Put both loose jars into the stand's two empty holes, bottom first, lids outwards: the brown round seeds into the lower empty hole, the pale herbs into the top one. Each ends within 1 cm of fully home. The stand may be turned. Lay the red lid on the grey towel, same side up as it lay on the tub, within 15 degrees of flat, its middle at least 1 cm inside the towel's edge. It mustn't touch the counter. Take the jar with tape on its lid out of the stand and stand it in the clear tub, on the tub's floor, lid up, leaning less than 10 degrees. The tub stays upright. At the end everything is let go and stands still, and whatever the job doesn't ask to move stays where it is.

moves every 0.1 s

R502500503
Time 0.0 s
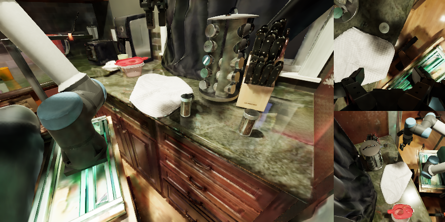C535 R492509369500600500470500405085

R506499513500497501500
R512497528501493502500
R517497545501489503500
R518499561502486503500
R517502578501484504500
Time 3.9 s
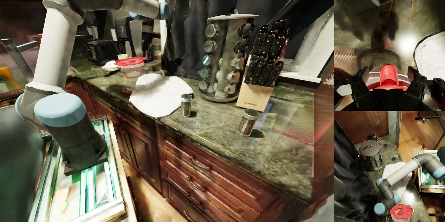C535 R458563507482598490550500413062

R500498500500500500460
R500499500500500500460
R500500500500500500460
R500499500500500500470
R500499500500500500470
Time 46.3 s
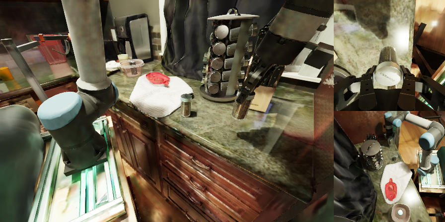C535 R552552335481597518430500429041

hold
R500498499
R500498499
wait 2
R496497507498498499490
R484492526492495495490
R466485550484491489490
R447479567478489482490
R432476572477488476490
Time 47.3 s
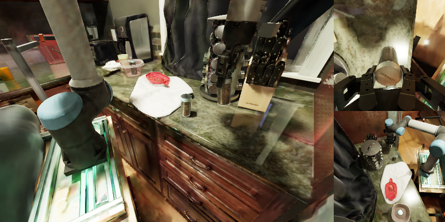C535 R539546353496600497438495422041

R422477568479488471490
R419480556483490468490
R425484541488492469490
R439489526493494474490
R461494515497496483490
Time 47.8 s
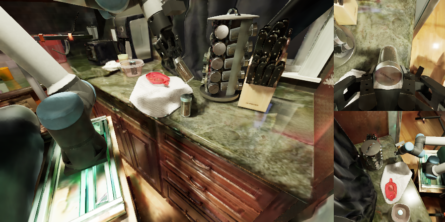C535 R506539374541588478448503415041

R483498506499499492490
R496500502
hold
hold
hold
R504498504499499499490
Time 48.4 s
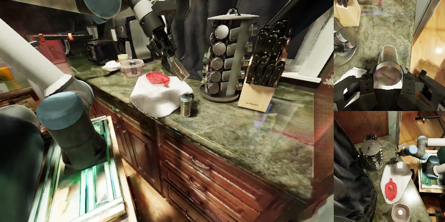C535 R504538375545586477449505414041

R514492516495495495490
R527485534490491489490
R536478556487488483490
R534475575486487479490
R524475590488486476490
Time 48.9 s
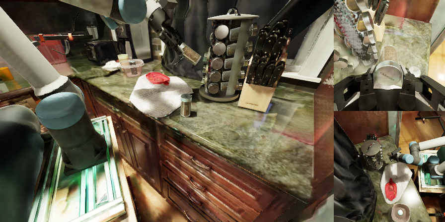C535 R516530396567570473463500407041

R509479595490487475490
R495484590493489477490
R486489574495492482490
R487494548498495489490
R493497522500498495490
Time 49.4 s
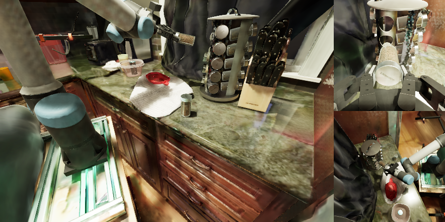C535 R513524429587545479476500403041

R499499506
hold
hold
hold
R517503499500501500490
R547509494499504501490
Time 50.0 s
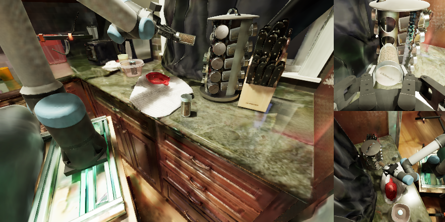C535 R516525429587545478476500403041

R559512491499505501490
R540508493499503501490
R513503497
hold
hold
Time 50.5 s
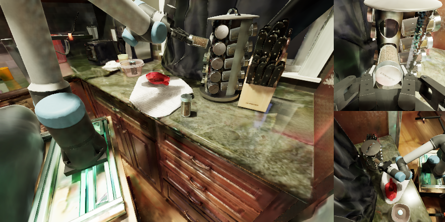C535 R529527427586545475472499404041

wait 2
R501501499
R502501498
R503501498
R503501498
R502502499
R502502499
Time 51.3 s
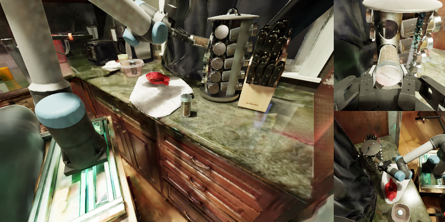C535 R530527427586545475472499404041

R502502499
R502502499
R502502499
R503502499
R503502499
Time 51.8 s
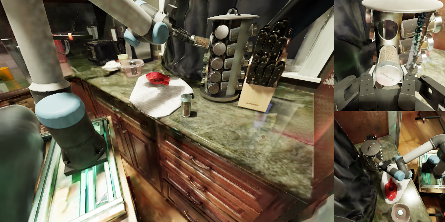C535 R531528426586545475472499404041

R503502500
R503502500
R503502500
R503502499
R503501500
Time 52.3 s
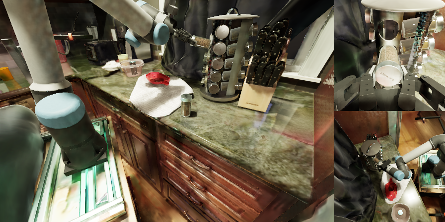C535 R532528426586545475472499404041

R503501500
hold
hold
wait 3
R505502498501499500490
R510503495
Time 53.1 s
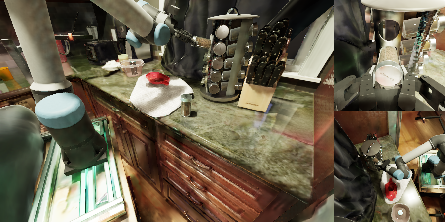C535 R534529426586545476473500404041

R513504494500498500490
R512504495
R511504497
R510503497
R509503497
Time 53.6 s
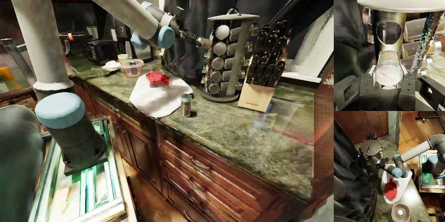C535 R539530424586545477474499403041

R508503497
R508503498
R508502498
R507502498
R506502498
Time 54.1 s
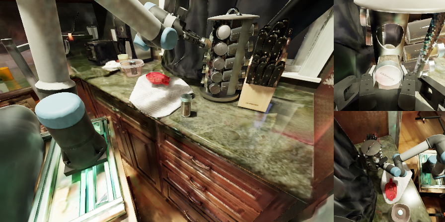C535 R542530423586545477474499403041

R505502499
R504502499
R504502499
R504502499
R504503499
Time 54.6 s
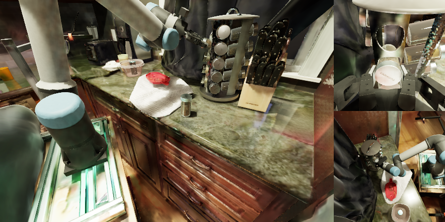C535 R544531422586545477474499403041

R503502499
R503502499
R503502499
R503502499
R503502499
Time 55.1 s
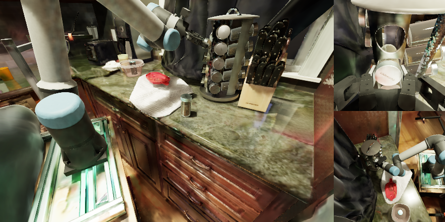C535 R545531422586545477474499403041

R503502499
R503502499
R503502499
R503502499
R503502499
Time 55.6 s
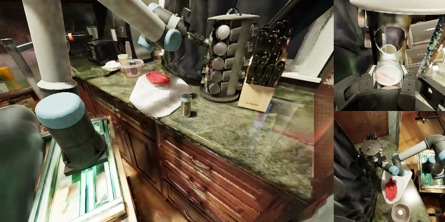C535 R547531422586545477474500403041

R503502498
R502502498
R501502498
R500503499
R500503499
R500502499
R500502499
R500502499
R500502499
R500502499
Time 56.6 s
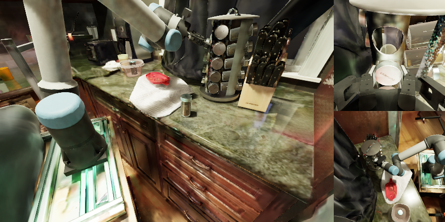C535 R547531422586545477475500403041

R500502499500500500530
R500502499500500500530
R500502499500500500530
R500501500500500500522
R500501500500500500511
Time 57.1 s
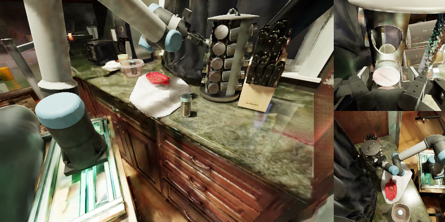C535 R547532421586545477474500403070

hold
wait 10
R489498505
R463493515500501502500
R431486524
R411480526
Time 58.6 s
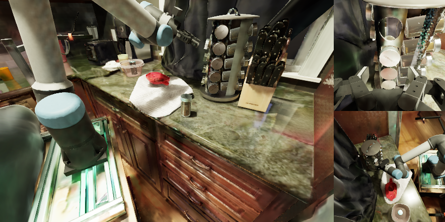C535 R532529427585547476474499404070

R414479519500499498500
R438483511
R471490503
R492495500
R499498499
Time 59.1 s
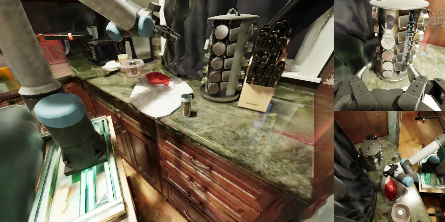C535 R512525431586545477474499403070

R499498500
hold
R500498500
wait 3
R502501498500501501500
R509507491502503504500
R518516479504505508500
R527525467506508513500
R530534455508511517500
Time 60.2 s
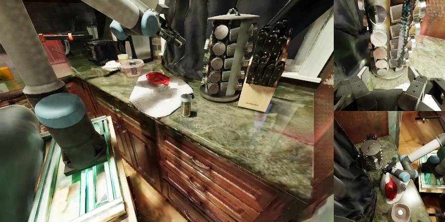C535 R519531423578556473467501405070

R529540446511514520500
R524544437514517522500
R517545433517521524500
R508544431520524525500
R498540433523527525500
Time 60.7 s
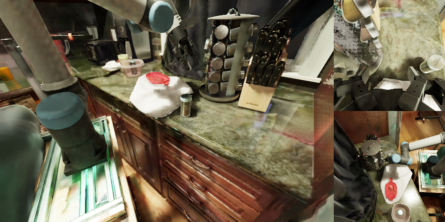C535 R527550394543586473439506421070

R489534438525529524500
R483527446526531522500
R481520456527531520500
R481513465526530517500
R483506472525529515500
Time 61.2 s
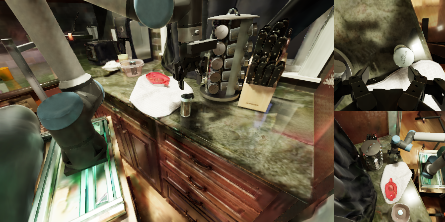C535 R520560373505600502408506462070

R485501479521526512500
R489498485518522509500
R493498490514517506500
R496498494509511504500
R498500497504505502500
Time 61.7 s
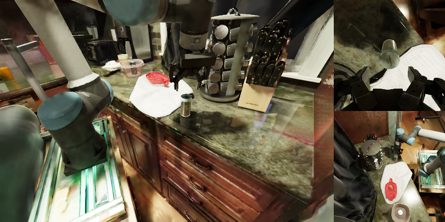C535 R516559367498597525401500490070

hold
hold
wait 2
R500513500
R500536501
R499545501
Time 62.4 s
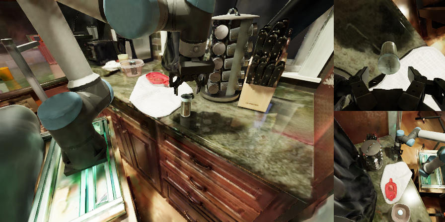C535 R516566367498597526400500490070

R499530501
R499510501
hold
hold
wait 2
R500500500500500500460
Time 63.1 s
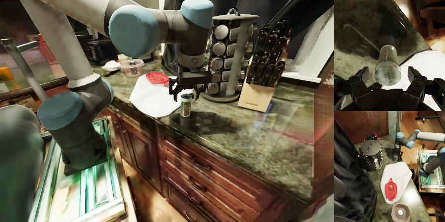C535 R516571367498597526400500491069

R500500500500500500460
R500500500500500500460
R500500500500500500460
R500500500500500500460
R500500500500500500460
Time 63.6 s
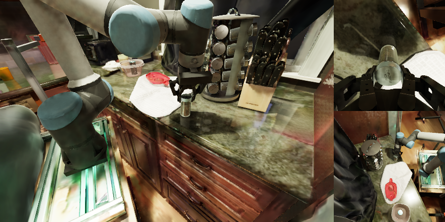C535 R516571367498597526400500491040

R500500500500500500460
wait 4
R499486499
R497472499
R487459494
R478457489
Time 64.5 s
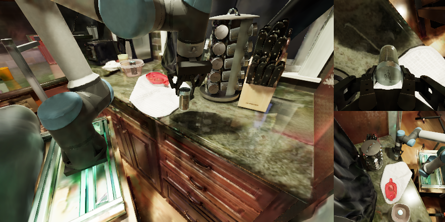C535 R513562366497597526400500490040

R470455484
R469456483
R480471489
R492487495
R500498499
